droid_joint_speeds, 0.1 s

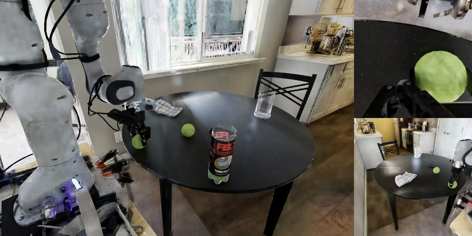R joints 11 0 0 -171 1 170 0, 299 56 34, -2 0 -100, -18 98 0, 66. Camera -7 -556 503, 59 66 -47, 74 -67 -1

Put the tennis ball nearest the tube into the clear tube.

[-0.17, -0.67, -0.24, 0.06, -0.17, -0.74, -0.03, 0.70]
